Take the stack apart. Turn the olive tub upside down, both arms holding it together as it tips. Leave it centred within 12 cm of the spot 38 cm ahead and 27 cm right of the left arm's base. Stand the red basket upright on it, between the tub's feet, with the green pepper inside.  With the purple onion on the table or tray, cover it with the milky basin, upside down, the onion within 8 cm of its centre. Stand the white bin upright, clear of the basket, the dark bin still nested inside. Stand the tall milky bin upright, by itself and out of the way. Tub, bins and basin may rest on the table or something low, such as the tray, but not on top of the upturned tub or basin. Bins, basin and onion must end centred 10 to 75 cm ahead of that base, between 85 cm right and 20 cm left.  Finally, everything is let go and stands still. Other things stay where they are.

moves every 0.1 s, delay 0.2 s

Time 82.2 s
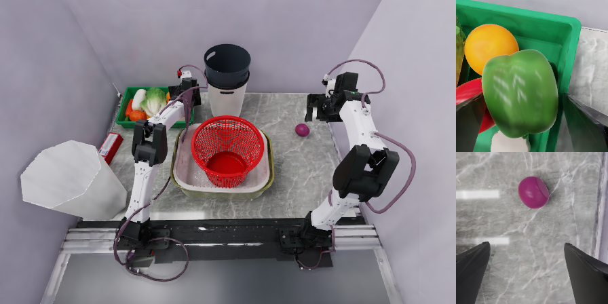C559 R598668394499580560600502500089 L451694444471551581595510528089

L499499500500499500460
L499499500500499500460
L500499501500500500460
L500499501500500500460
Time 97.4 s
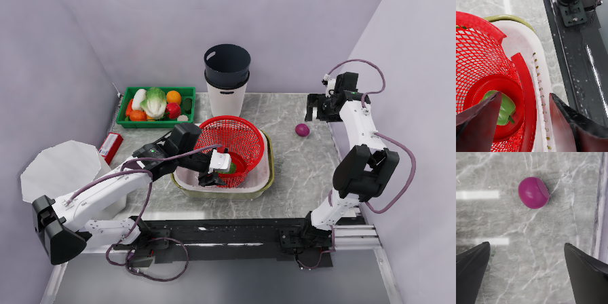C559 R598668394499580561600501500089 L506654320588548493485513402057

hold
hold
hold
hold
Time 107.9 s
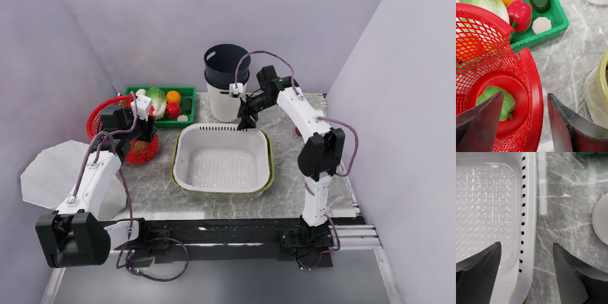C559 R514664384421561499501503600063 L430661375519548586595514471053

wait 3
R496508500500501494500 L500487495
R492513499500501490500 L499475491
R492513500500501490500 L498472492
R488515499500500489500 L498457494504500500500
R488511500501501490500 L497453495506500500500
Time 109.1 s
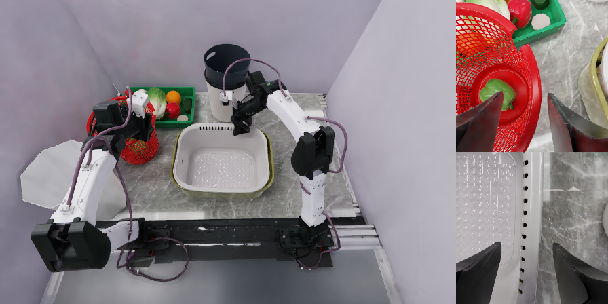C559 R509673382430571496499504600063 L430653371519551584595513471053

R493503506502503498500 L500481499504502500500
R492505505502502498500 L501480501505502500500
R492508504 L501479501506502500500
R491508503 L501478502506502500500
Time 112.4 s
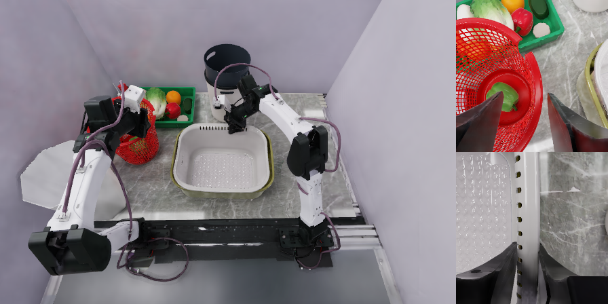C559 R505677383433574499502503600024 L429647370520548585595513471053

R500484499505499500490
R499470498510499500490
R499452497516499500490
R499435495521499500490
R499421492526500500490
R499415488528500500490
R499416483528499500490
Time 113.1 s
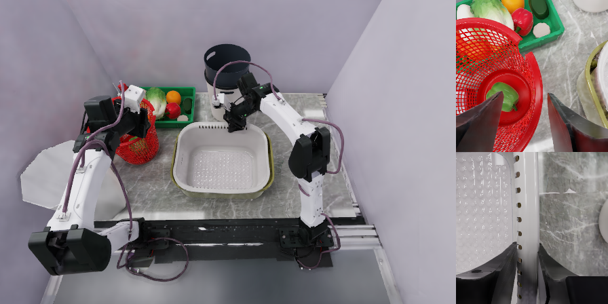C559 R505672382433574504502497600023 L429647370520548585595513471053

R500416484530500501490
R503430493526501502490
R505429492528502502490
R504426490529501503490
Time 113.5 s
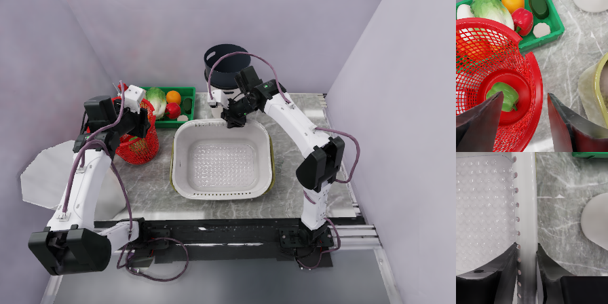C559 R504655374434574515499480598021 L429647370520548585595513471053

R503422484532501503490
R502429489529500503490
R502426487531501504490
R502428483531501504490
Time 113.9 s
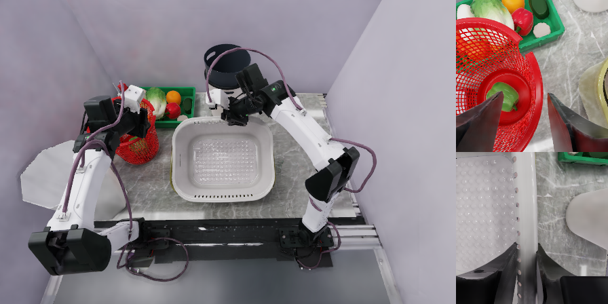C559 R504645370435572524499468595021 L429647370520548585595513471053

R502433473529501502490
R501435463529501501490
R503431463530501503490
R504431463531502504490
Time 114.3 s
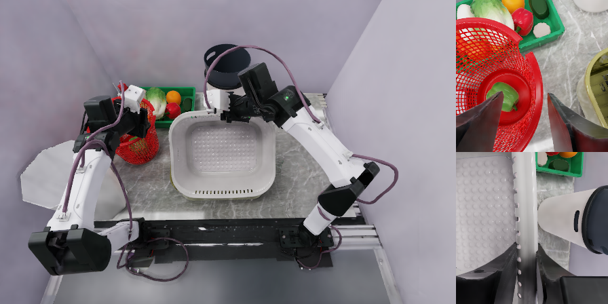C559 R503629363434563541497443582021 L429647370520548585595513471053

R506431464531503504490
R506431466533504505490
R507430468534505505490
R509431472535505507490
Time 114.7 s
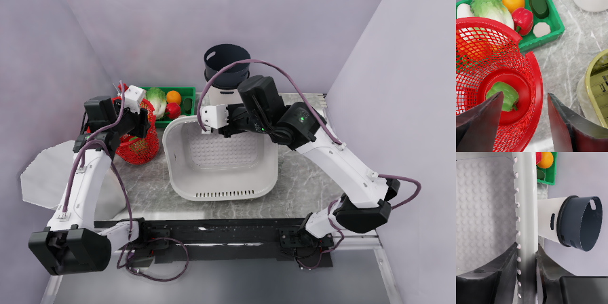C559 R502618351433554550493427568021 L429648370520548585595513471053

R511430477536506508490
R513431483537508510490
R515430487538509511490
R515432492535509513490
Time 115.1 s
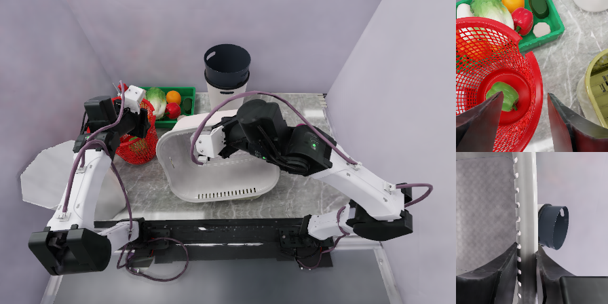C559 R499610338430543557486413548021 L429648370520548585595513471053

R517433495532509514490
R519436504526511514490
R521440509521512515490
R522444511516512515490
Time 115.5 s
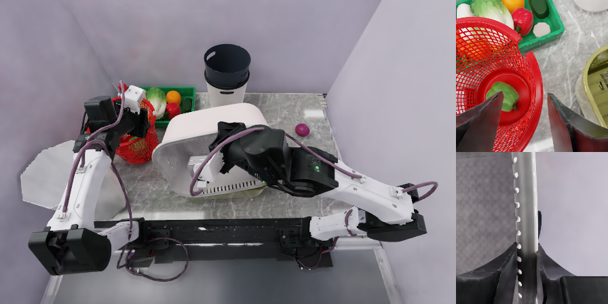C559 R497605331427529562484405525021 L429648370520548585595513471053

R522450509513511514490
R522453507511510514490
R521455507510509514490
R521457506509509513490
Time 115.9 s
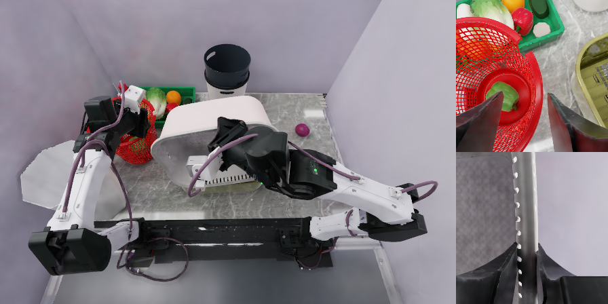C559 R497602332429524566486403520021 L429648370520548585595513471053

R518463506507508512490
R511474504504505510490
R502485501501502507490
R497492500499499505490
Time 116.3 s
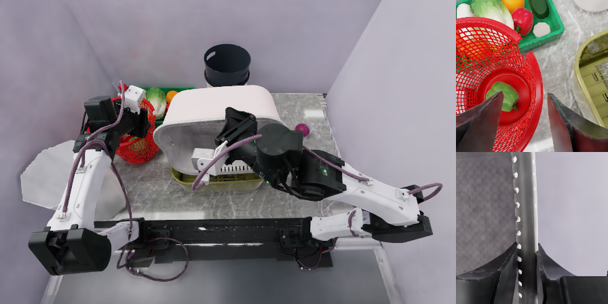C559 R503593334433512573494401511021 L429648370520548585595513471053

R495498499498498503490
R494502499498497501490
R493506499498497500490
R493507499498498499490
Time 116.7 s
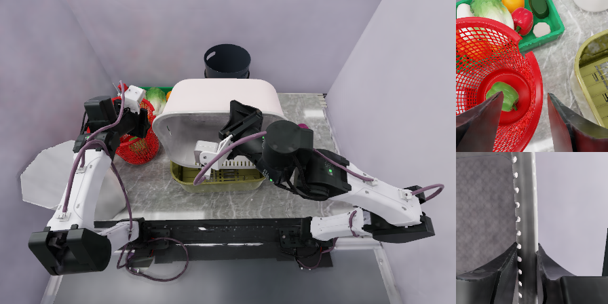C559 R504589334434508574499401510021 L429648370520548585595513471053

R493507498498498499490
R494506499
R496505500
R498504500
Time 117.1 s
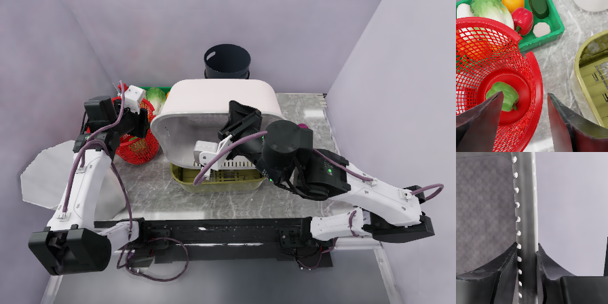C559 R503589334433508573499401511021 L429648370520548585595513471053

R501502500
R502502500
R502501500
R502501500
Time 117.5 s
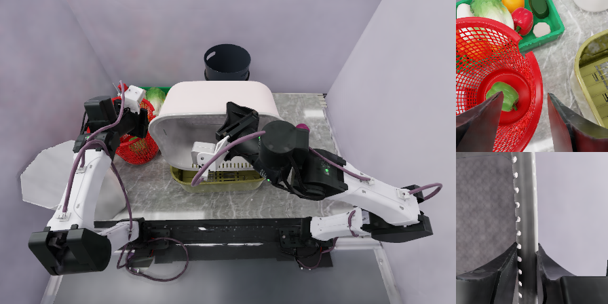C559 R502590334432509573499401512021 L429648370520548585595513471053

R502501500
hold
hold
hold
hold
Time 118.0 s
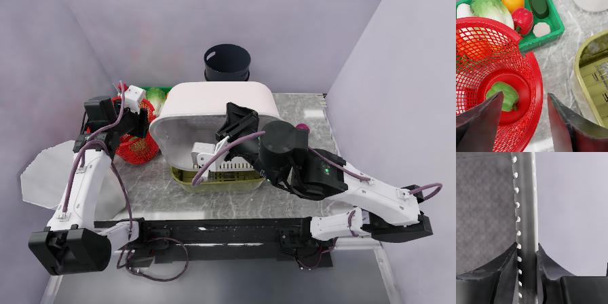C559 R502591334432510573498401512021 L429648370520548585595513471053

hold
R515499507
R528498513
R529499512
R537500513501499500490
R534504512501496498490
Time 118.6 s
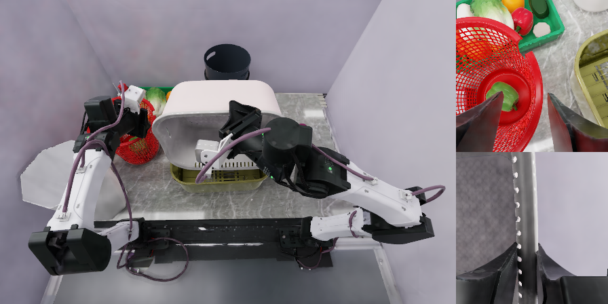C559 R505590336433510573499401512021 L429648370520548585595513471053

R532509514501494497490
R522511512500494495490
R521511511501493495490
R520510511501492495490
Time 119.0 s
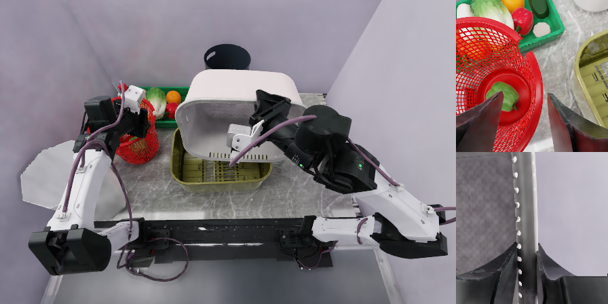C559 R521587342435507576503401512021 L429648370520548585595513471053

R524509513501491496490
R520508510501493497490
R519505509502492497490
R518505509502490498490
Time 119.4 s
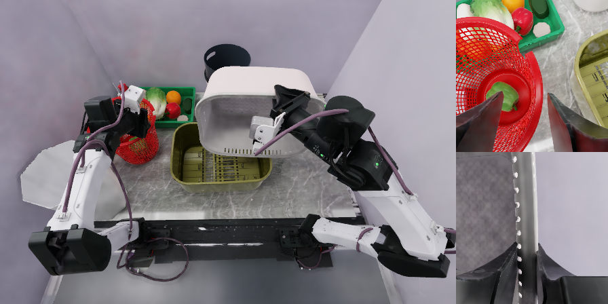C559 R534589349437508577502401512021 L429648370520548585595513471053

R521505513502489498490
R517505512502491498490
R515504510502489497490
R513504510502487498490
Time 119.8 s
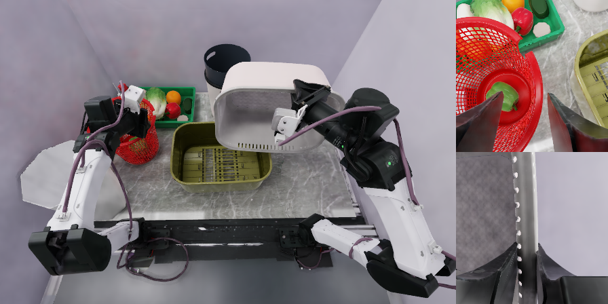C559 R547589355438508578502401512021 L429648370520548585595513471053

R518503514502487498490
R515503514503490498490
R513503517503490498490
R513500518504489499490
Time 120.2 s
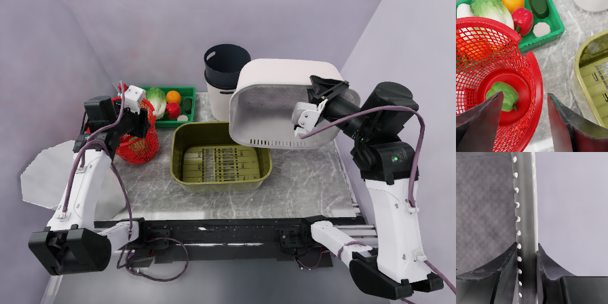C559 R557590359438509578502401513021 L429648370520548585595513471053

R520497521506489499490
R516495518507492498490
R517494520508492497490
R516492519508492497490
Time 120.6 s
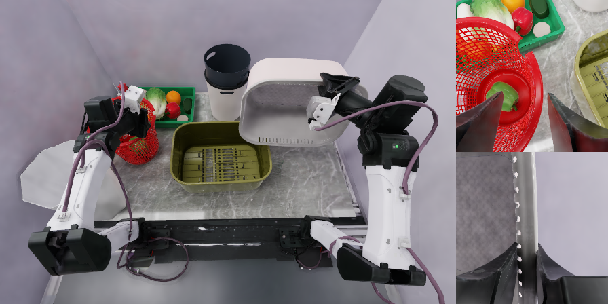C559 R566592365436509576503401515021 L429648370520548585595513471053

R522492522508491498490
R530492527508494498490
R530491529509495497490
R527491527509494497490
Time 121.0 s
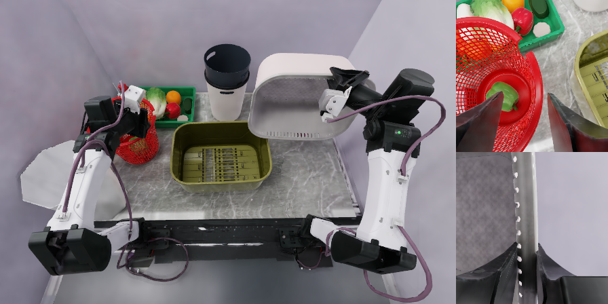C559 R572592371434508575504401514021 L429648370520548585595513471053

R525490527509494496490
R526491527509495496490
R525493527508496496490
R524499530508496497490
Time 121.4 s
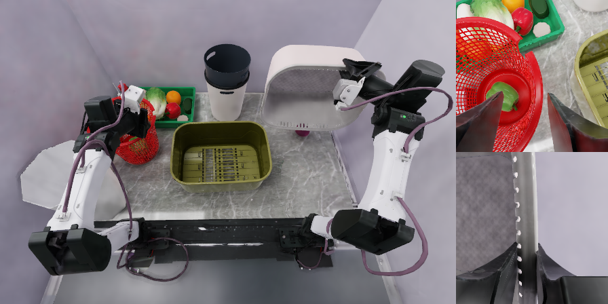C559 R583593381434505575504401511021 L429648370520548585595513471053

R522503533507496497490
R519504533507496497490
R516507535507497498490
R513509535507498498490
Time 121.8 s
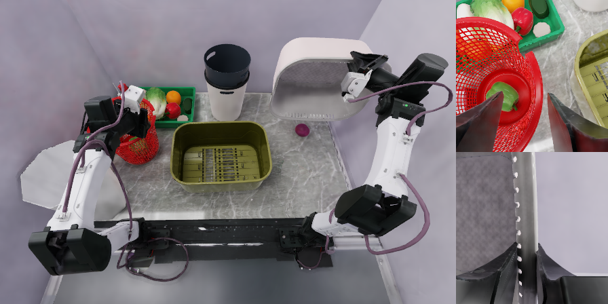C559 R592594391434503575503400507021 L429648370520548585595513471053

R510509533507498498490
R506512535507498498490
R503515537507498498490
R499513535507498498490
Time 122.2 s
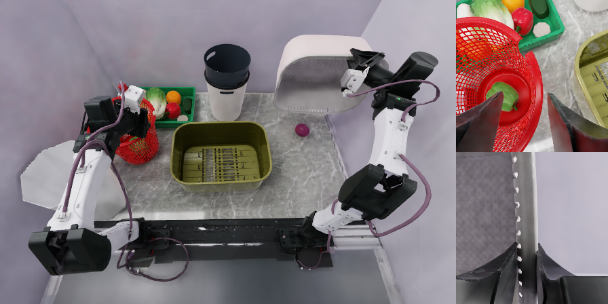C559 R597600402434501575502400503021 L429648370520548585595513471053

R497513537507498499490
R498513537507499499490
R499510535508500498490
R500515534508501498490
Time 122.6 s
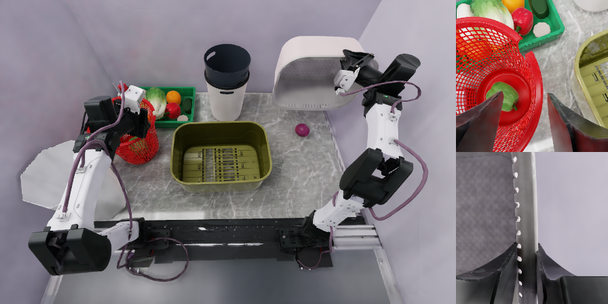C559 R598608415432499573503400501021 L429648370520548585595513471053

R500518532508501498490
R499516527508501498490
R499522522508501499490
R498527518509501499490
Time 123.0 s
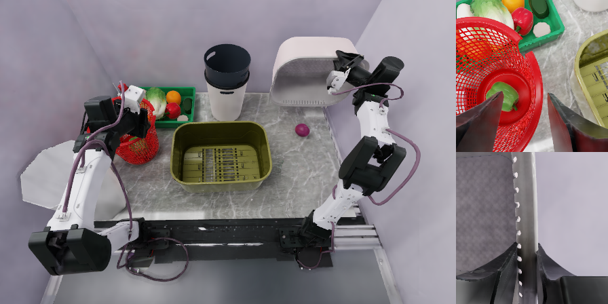C559 R598617425432497573502400498021 L429648370520548585595513471053

R497522512508500499490
R497533509507500499490
R497542507505501500490
R497536504505501500490
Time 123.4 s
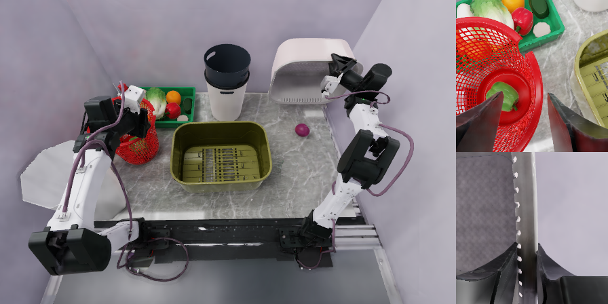C559 R599622428432493573501400492021 L429648370520548585595513471053

R497538502504501500490
R497533501505501500490
R497526499506501499490
R497525498506501499490
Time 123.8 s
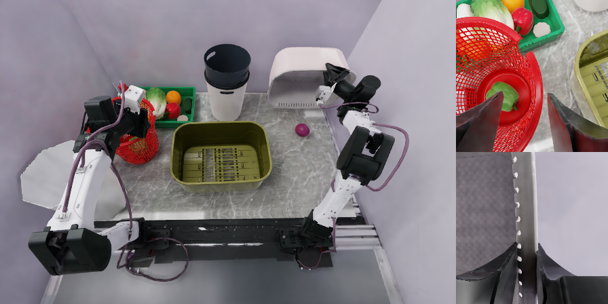C559 R598634429432491573501401490021 L429648370520548585595513471053

R497523496505501500490
R497522495505501500490
R497517496504501500490
R498515496503501500490
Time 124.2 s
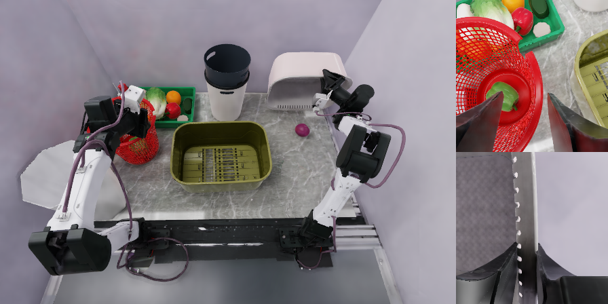C559 R598640429432489572501401485021 L429648370520548585595513471053

R498514496503501500490
R499515495
R499517496
R499520496501501501490
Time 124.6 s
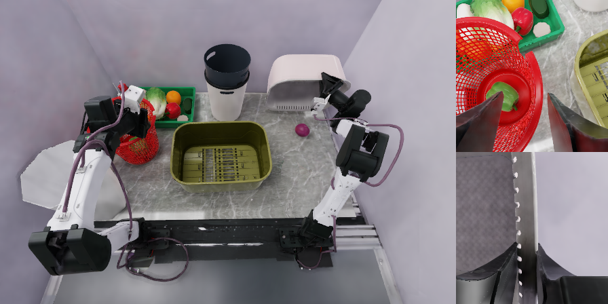C559 R598642427432487572500402482021 L429648370520548585595513471053

R500520496
R500517497
R500514498
R501510498
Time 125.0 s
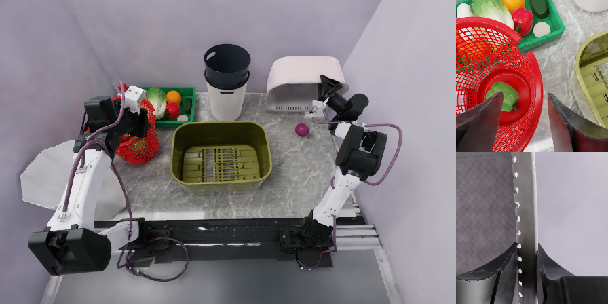C559 R597644427431486571500402481021 L429648370520548585595513471053

R501509498
R501510499
R501510499
R502507501
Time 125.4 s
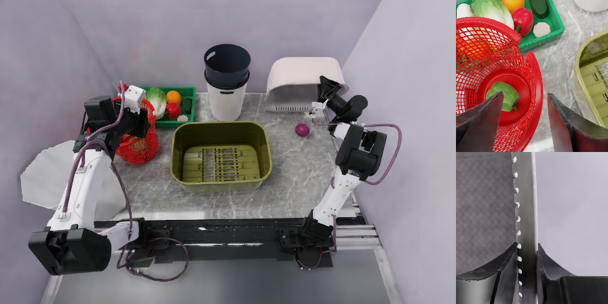C559 R597646426431485571500402480021 L429648370520548585595513471053

R502504501
R502504502
R502503502
R502503502
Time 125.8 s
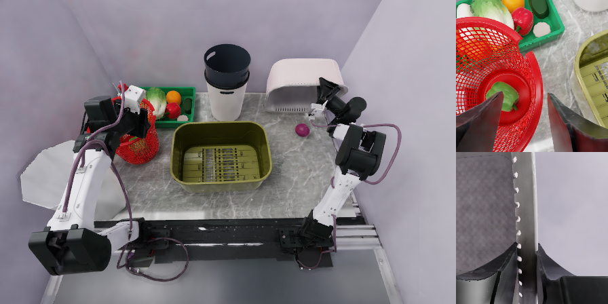C559 R597646426431485571500402480021 L429648370520548585595513471053

R502503502
R501503501
R501503501
R500503501
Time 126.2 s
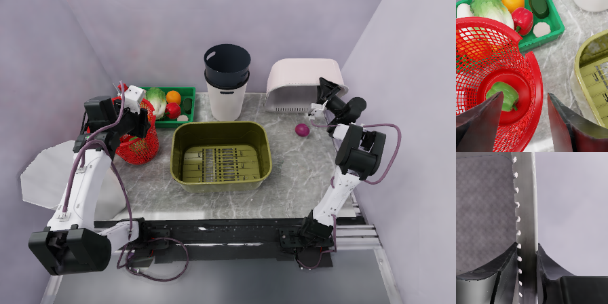C559 R597646426432485572500402480021 L429648370520548585595513471053

R500503501
R500503500
R500503500
R500503500
R500503500
R500503500
R500503500
R500503500
R500503500
R500503500
R499508492499500500506
R499512484
R499517476
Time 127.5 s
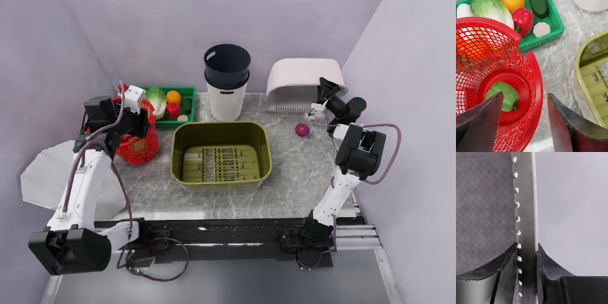C559 R597647426432485572500402479021 L429648370520548585595513471053

R497520472496499501500
R498523469494498502500
R498525468492497502500
R498526466490497502500
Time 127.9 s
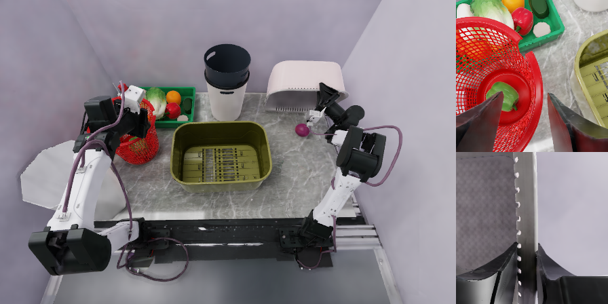C559 R597649419434483573498403475021 L429648370520548585595513471053

R496526465489496503500
R495527463488496503500
R495526463489496502500
R495524463489497502500
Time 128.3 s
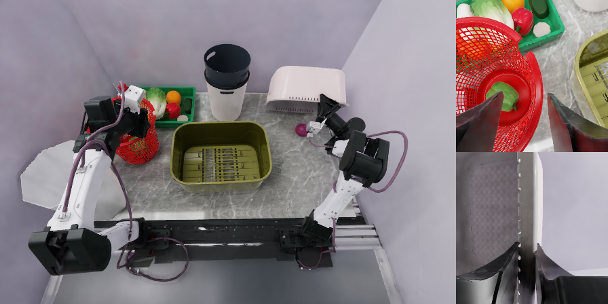C559 R597655409435485575498402479019 L429648370520548585595513471053

R494521462491497501506
R493518463493499500500
R493519463493501501500
R493528464490504502500
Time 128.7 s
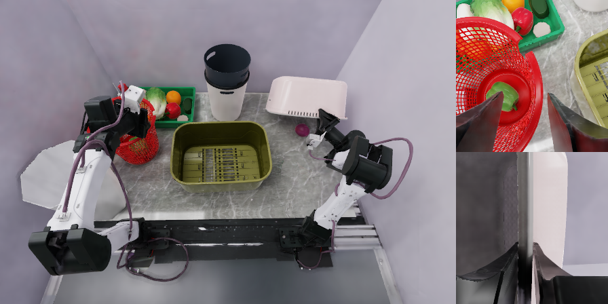C559 R598664397438492578499401489017 L429648370520548585595513471053

R496536467487507503500
R499546473483511503500
R502554478480514504500
R505562482476516502506
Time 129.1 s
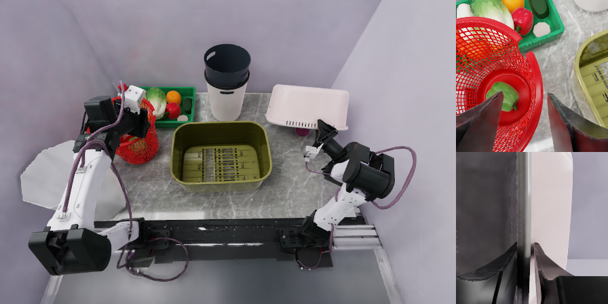C559 R595668387441495581495401489019 L429648370520548585595513471053

R506571485472519502500
R509577488468520503506
R510583488465522504506
R511577490468518507506
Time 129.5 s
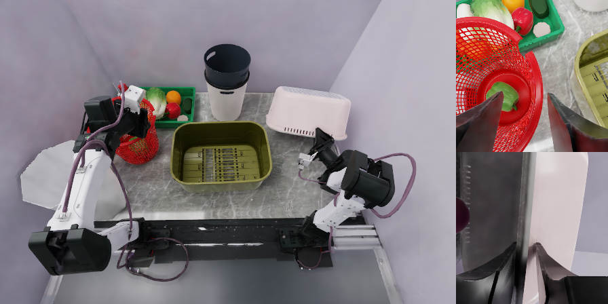C559 R594674381452502588485401495024 L429648370520548585595513471053

R511580487466518508506
R511576487467514510500
R509572487469512511506
R508576485467513511506
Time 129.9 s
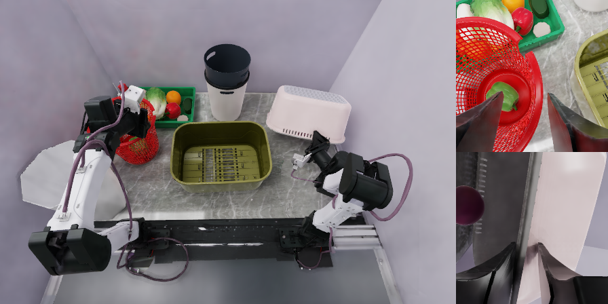C559 R595679381462509592480402502029 L429648370520548585595513471053

R506573484468512512500
R506568485470511512506
R504568484470511511500
R501559485474509508500
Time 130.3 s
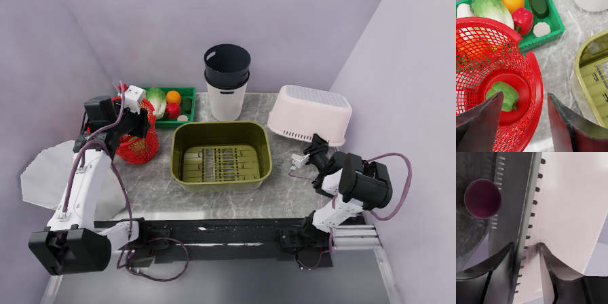C559 R597688380469520593483403516029 L429648370520548585595513471053

R497538491484506505506
R495520496491503503500
R495513499494502502500
R495509500496501502506
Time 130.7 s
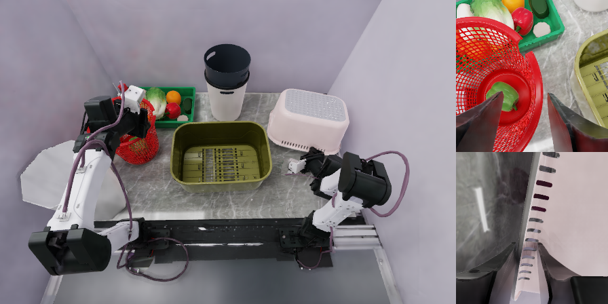C559 R599703375478540589489408538025 L429648370520548585595513471053

R494507501497500502500
R494507501497500503500
R493507501497500503506
R492506502498500503500
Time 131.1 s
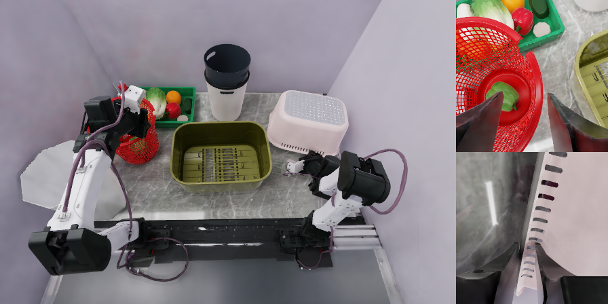C559 R600707374482546587490411545021 L429648370520548585595513471053

R492503503500499503514
R492500503501498504512
R493497504502498504509
R493493506503497504500
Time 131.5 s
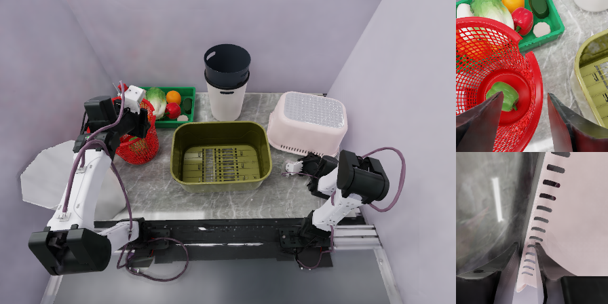C559 R599710373485550585490414549032 L429648370520548585595513471053

R493493506503497504500
R493493506503497504500
R493492506504497503500
R493493506503497503500
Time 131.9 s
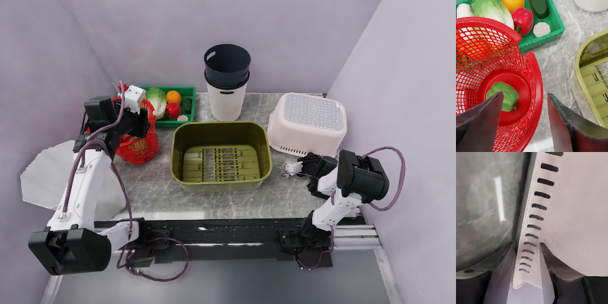C559 R599711372485550585491414550031 L429648370520548585595513471053

R494492506504497502500
R496492506503498501500
R499493505503499500500
R501494505503499499500
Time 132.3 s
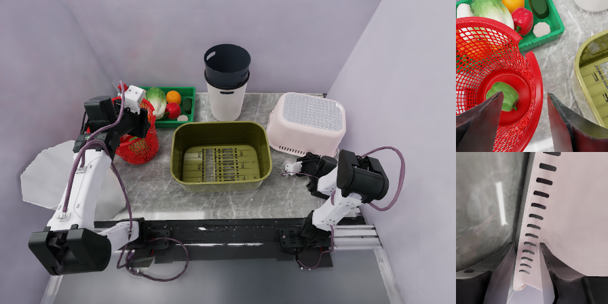C559 R598711373481550585493413549031 L429648370520548585595513471053

R502494505503500499500
R503494504
R503496503
R503498502
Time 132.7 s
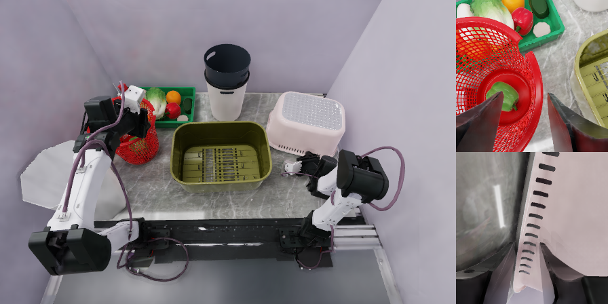C559 R597709374480548586493412547031 L429648370520548585595513471053

R502499501
hold
hold
hold
